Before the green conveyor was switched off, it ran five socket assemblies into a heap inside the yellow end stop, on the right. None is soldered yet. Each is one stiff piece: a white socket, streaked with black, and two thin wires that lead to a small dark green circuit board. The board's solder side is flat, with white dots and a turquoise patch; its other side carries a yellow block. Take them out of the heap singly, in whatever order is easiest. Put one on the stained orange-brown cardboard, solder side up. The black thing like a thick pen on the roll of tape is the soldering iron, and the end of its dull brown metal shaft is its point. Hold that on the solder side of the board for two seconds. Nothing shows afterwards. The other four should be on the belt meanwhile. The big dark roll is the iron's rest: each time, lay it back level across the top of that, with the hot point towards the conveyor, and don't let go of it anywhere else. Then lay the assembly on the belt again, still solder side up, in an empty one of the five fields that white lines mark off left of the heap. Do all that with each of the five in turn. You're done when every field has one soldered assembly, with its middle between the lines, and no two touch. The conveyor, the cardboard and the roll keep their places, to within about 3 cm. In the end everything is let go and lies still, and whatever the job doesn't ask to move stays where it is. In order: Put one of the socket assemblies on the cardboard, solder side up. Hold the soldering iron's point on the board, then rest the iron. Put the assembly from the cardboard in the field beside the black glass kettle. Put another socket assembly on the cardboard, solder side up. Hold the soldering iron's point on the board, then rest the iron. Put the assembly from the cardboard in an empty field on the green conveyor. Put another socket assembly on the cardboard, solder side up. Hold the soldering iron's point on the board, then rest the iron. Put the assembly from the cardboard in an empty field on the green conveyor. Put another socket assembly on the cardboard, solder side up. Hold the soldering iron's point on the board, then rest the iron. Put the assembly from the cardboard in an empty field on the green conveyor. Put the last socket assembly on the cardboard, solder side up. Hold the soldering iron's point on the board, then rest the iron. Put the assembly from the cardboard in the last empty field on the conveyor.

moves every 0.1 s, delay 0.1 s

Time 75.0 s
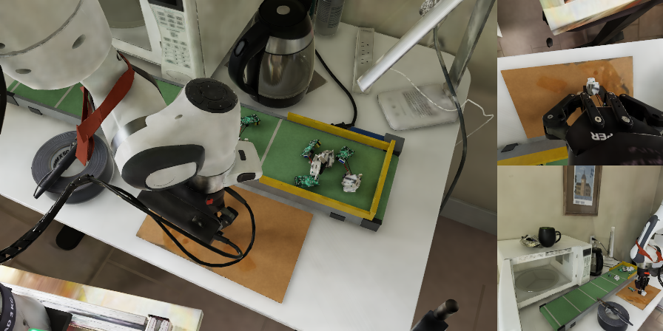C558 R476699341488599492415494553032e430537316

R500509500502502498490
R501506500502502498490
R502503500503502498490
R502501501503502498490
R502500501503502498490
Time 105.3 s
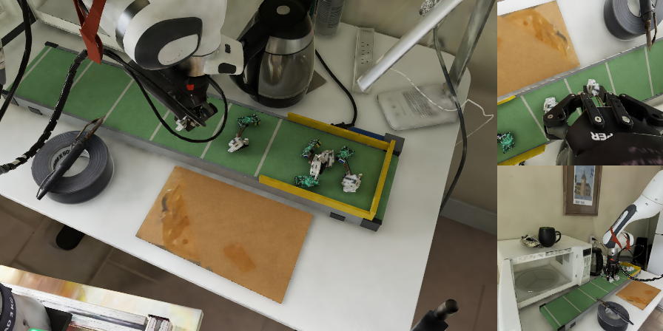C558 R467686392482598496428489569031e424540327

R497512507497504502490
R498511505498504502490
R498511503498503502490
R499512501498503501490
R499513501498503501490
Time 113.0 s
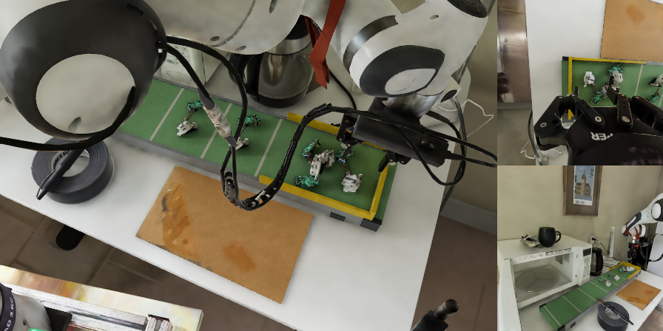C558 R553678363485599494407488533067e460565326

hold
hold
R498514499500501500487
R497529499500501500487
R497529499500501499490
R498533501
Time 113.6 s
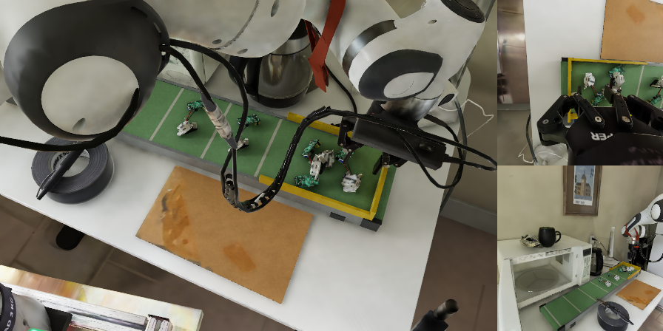C558 R552682362484598492407487534054e461567327

R499532503
R498529503502502498500
R497526503502502498500
R498517503503502498500
R498510504503502498500
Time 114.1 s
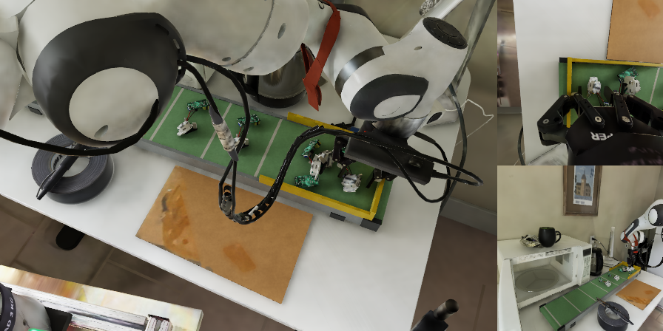C558 R552692361484598491406488533054e463571328

R499504505503502499460
R499501505503502499460
R499501505503502499460
R499501505503502499460
R499501504503502499468
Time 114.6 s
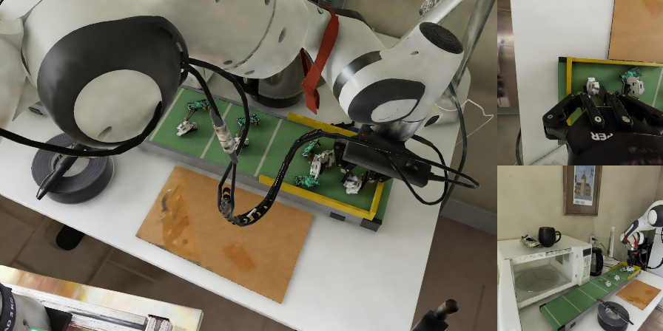C558 R552693361485598491406488533031e463572329

R498501504503502499469
R498501504503502499469
R498500504
R498500503
R498500503
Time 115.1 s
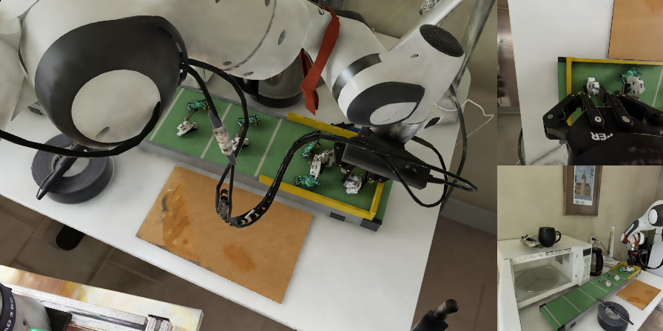C558 R552693362485599493407488535031e463571328

R498500503
R496488499
R493476495
R493454493
R494434492
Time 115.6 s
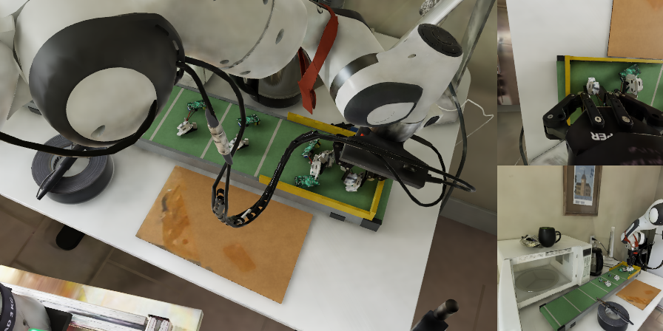C558 R552690363487599495407489535031e462569327

R493443491
R491459489497499502490
R491480486496499502490
R492493485495499503490
R493498486495499503490
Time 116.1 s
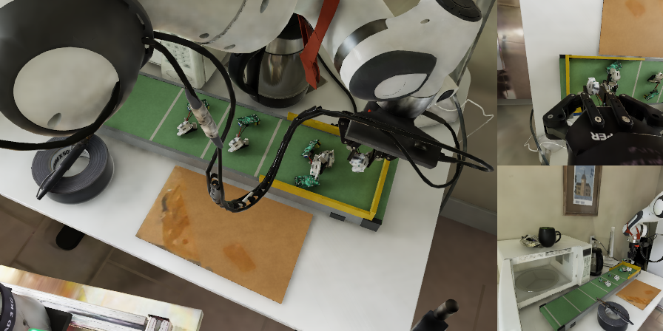C558 R551677364487599499407489535031e458562325

R495497487495499502490
R498496489495499501490
R500495492496499500490
R500495497
R500496500
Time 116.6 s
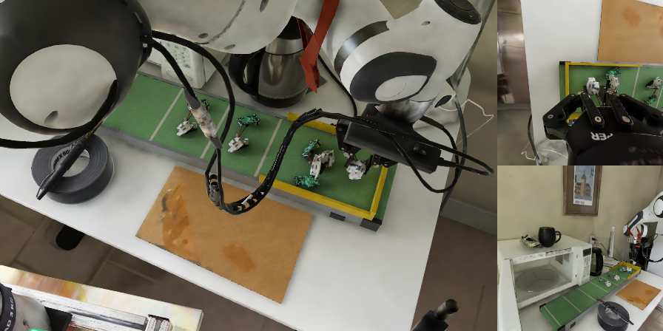C558 R550677360486599494407488535031e458561325

R501497501
hold
hold
hold
hold
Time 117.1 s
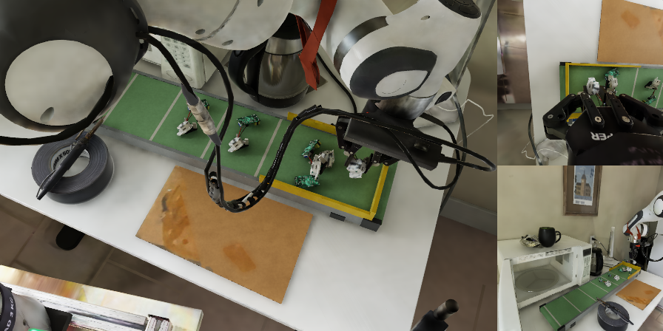C558 R550676360486599494407489535031e457561325

hold
R488495497500502500490
R475489493500504500490
R460491490500505500490
R451495487500505499490
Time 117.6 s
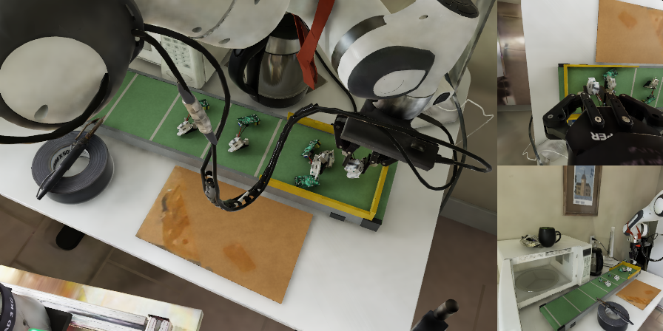C558 R547675360485599493408488537031e456559324

R446500486501505498490
R457503488501504498490
R457505486501504498490
R457506485501504497490
R453508484501505497490
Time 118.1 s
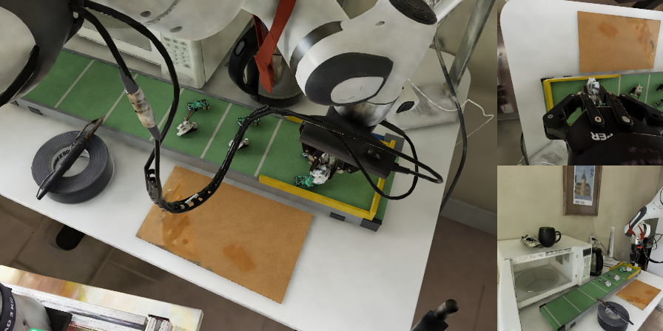C558 R531676356483598493411488543031e447549321

R462506488501504497490
R460505488501504497490
R459504488502505496490
R455505486502505496490
R464503488502504496490
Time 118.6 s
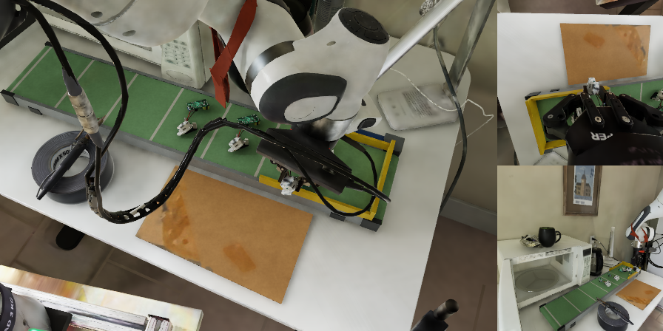C558 R516679352483598494413488548031e440543318

R462503488501504497490
R461503488501505496490
R457505487501505496490
R465503489502504496490
R464503489502504496490
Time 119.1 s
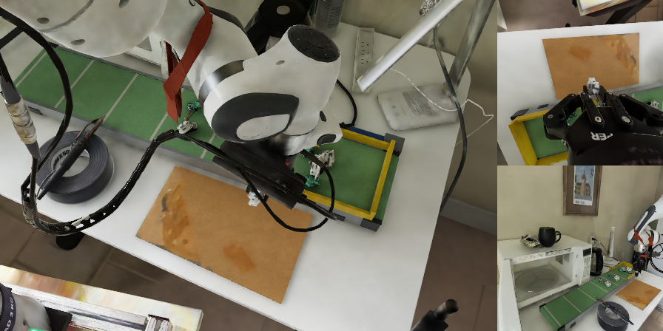C558 R501682348483598494416489553031e433538314

R463503488502505496490
R458505487501505496490
R467503489502504497490
R467507490502504496490
R468512490502505496490
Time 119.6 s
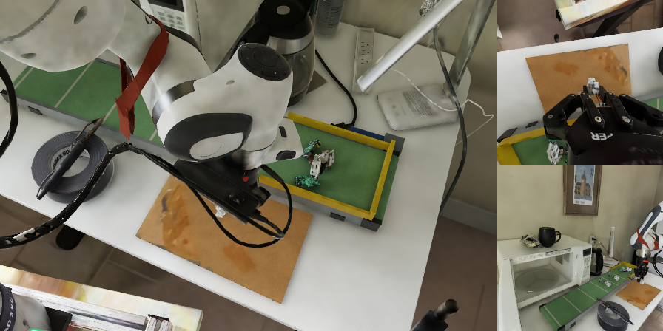C558 R487686344484598494418490557031e428535310

R467516491502506496490
R472514493502505497490
R480515497503504497490
R487515501503504497490
R492515503503504497490
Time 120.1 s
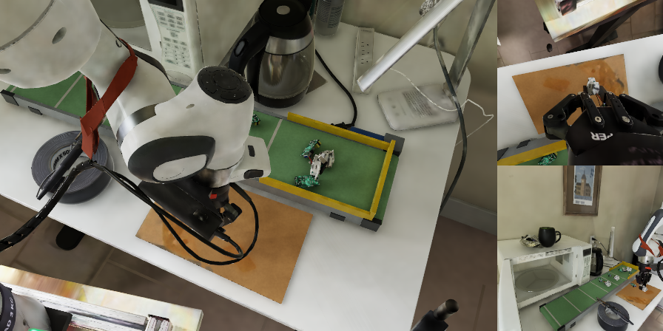C558 R477692340485599494421492560031e427534310

R495516503503504497490
R498516503502503498490
R500513503502502498490
R503512503502501498490
R504512503503501498490
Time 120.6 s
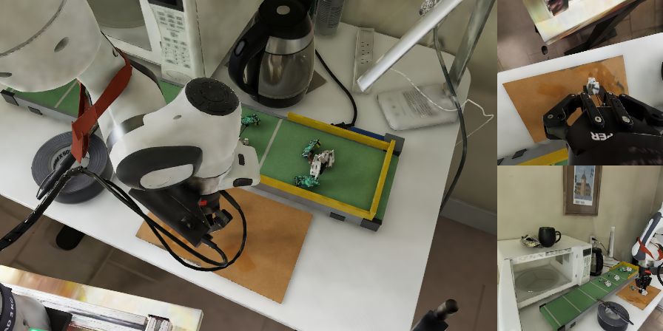C558 R474696340485599494422492562031e428535312

R505512503503501498490
R505513502502500498490
R506512502502500498490
R507509502502500498490
R508507503503500498490
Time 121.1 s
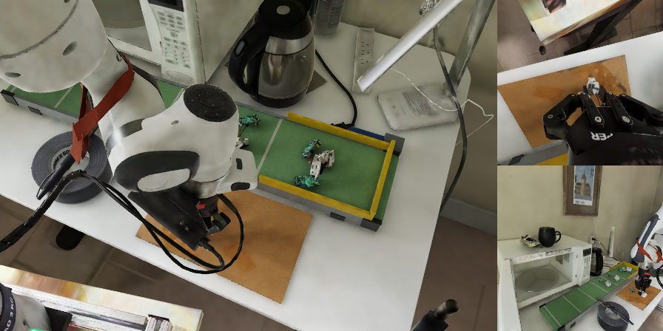C558 R473699340485599494423492563031e429536315

R509504503503500498490
R509503503503500498490
R509503503503500498522
R508503503503500498522
R507503502502500498522
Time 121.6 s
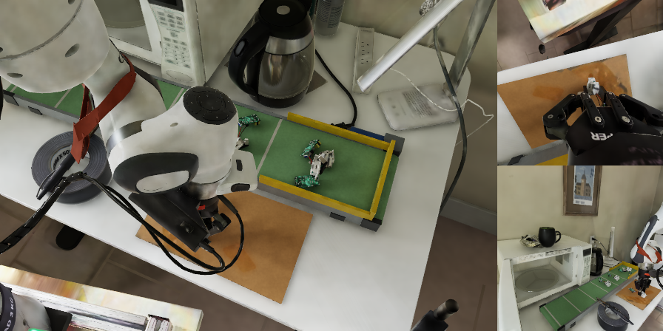C558 R474699340486599496422492563038e430537315

R504503501501500499515
R502502500500500500506
hold
hold
hold
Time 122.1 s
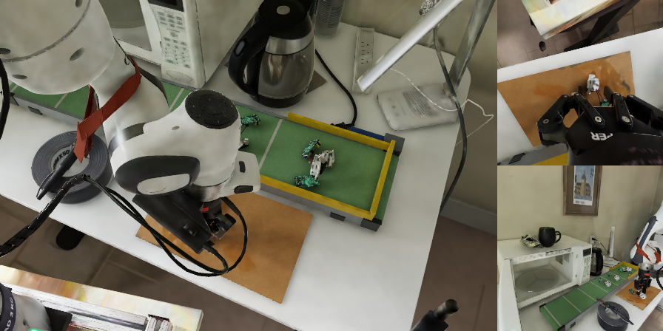C558 R476700340487599496422492563053e430537315

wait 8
R496485503
R492470506
R480464512499499500493
R469462517499497499493
R459466518498497499500
R452473517498496499500
